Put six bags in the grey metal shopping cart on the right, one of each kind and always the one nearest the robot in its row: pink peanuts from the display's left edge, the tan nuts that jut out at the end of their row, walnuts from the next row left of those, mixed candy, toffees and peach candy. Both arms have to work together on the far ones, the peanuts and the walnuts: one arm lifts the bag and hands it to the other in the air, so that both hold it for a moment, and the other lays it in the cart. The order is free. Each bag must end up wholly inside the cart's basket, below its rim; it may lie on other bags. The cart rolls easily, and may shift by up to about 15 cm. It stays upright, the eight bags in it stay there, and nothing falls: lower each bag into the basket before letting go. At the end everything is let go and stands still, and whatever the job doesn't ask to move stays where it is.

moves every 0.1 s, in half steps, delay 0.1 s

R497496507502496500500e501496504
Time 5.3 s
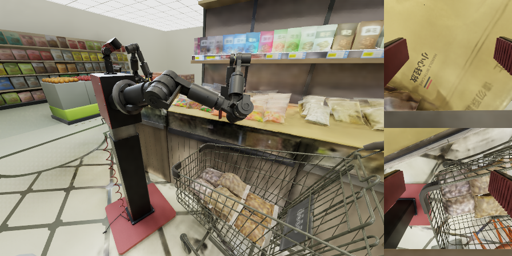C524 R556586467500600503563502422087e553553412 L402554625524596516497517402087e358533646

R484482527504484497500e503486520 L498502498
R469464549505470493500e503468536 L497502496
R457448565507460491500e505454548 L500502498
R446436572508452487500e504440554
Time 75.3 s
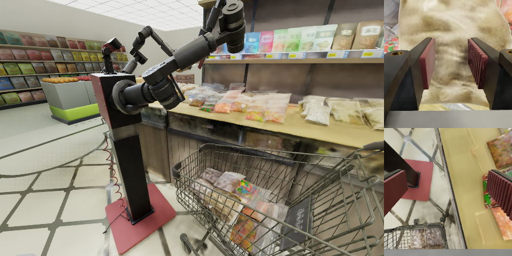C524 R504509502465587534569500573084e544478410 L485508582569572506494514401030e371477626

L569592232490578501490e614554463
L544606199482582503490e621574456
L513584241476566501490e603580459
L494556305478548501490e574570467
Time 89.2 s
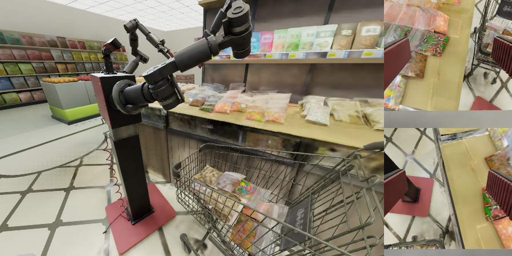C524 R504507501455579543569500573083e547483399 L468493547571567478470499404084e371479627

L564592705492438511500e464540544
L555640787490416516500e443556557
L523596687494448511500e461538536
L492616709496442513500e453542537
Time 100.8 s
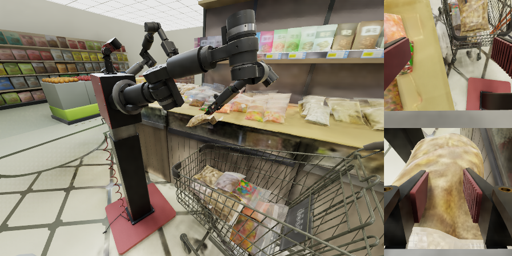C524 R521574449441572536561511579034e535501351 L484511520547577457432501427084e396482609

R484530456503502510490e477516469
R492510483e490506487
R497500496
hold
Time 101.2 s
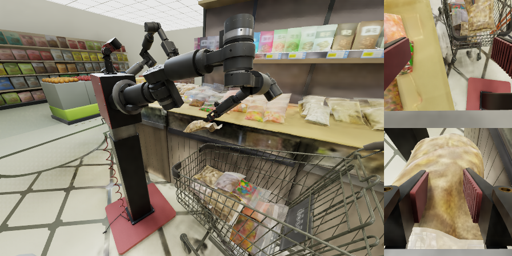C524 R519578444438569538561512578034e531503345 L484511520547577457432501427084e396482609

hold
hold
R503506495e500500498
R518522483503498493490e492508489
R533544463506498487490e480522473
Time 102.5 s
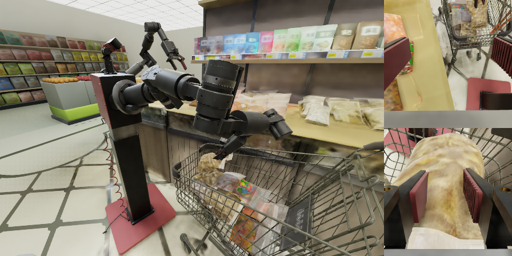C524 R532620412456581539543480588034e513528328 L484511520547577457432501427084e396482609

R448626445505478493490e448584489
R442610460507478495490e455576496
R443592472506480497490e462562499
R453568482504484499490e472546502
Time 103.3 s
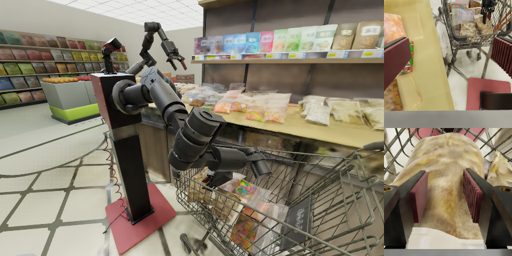C524 R517653399453581534519473594034e499549326 L484511520547577457432501427084e396482609

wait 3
R500512500
R500524500
R500528500
R500528500
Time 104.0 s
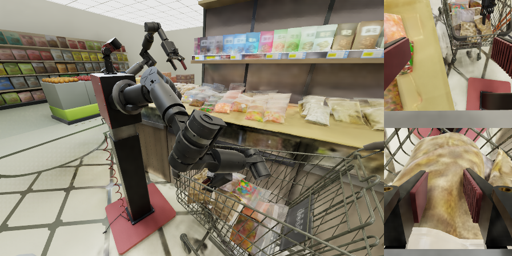C524 R517656399453581534519472594034e499551327 L484511520547577457432501427084e396482609

R500520502
R500508502500502500531
R500502500500502500531
R500502500500500500528
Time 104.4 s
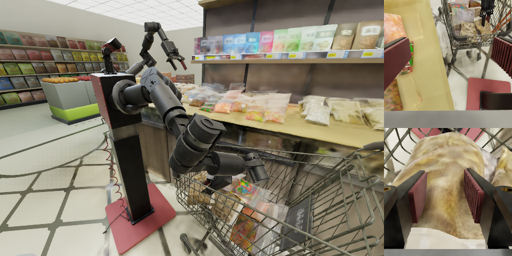C524 R516659399452581534519472594045e499553327 L484511520547577457432501427084e396482609

R500502500500500500510
hold
hold
hold
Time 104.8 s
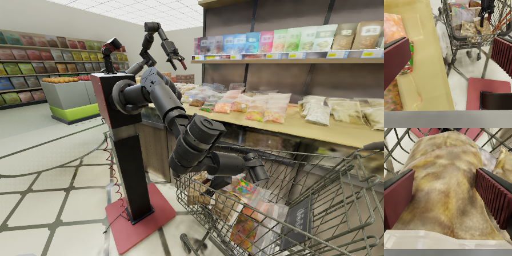C524 R516659400453581534519472594063e500552327 L484511520547577457432501427084e396482609

R500454500500498502500
R500410500502496502500
R502394502505490505507
R500392502505486509507
R501392504505484509511
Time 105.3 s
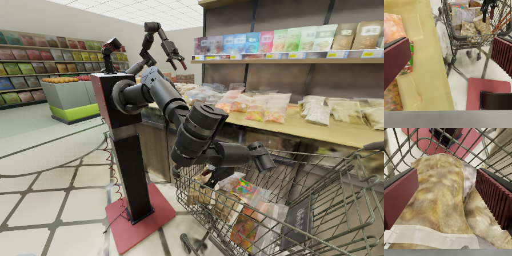C524 R516639400447578534515470594068e503544326 L484511520547577457432501427084e396482609

R501394504505484509508e529476508
R501394504505482509510e530482510
R501392504507482509507
R501392504507484509510
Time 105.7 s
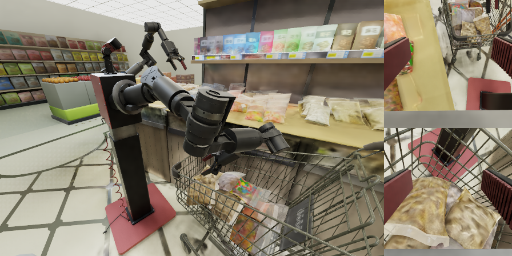C524 R515616401437572529505466594078e509538328 L484511520547577457432501427084e396482609

R501392504507484509508
R500438502503490506505
R502484502e507508505
Re498514502
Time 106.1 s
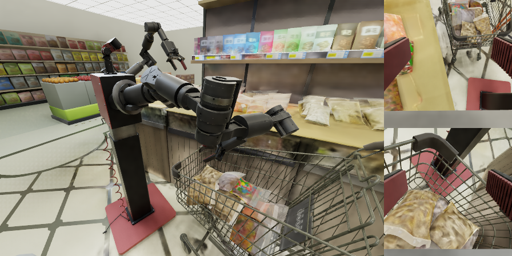C524 R515602401432569526500464593083e514534330 L484511520547577457432501427084e396482609

hold
hold
hold
hold
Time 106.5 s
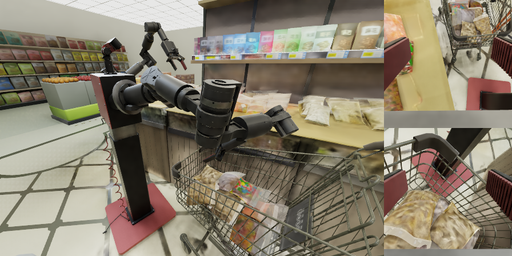C524 R515602401432568526500464593083e514535330 L484511520547577457432501427084e396482609

hold
hold
hold
hold
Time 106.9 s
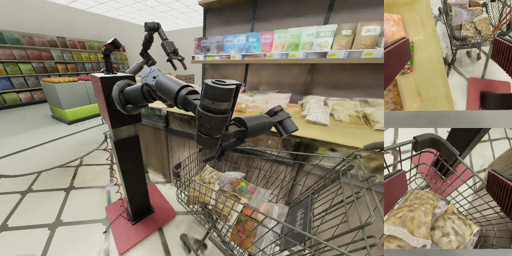C524 R515602401432568526500464593083e514535330 L484511520547577457432501427084e396482609

hold
hold
hold
hold
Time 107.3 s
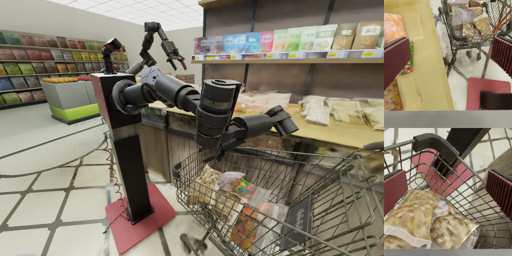C524 R515602401432568526500464593083e514535330 L484511520547577457432501427084e396482609

hold
hold
hold
hold
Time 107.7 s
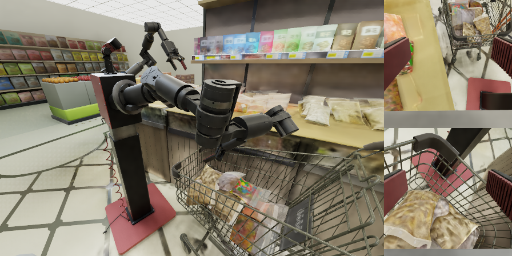C524 R515602401432568526500464593083e514535330 L484511520547577457432501427084e396482609

done
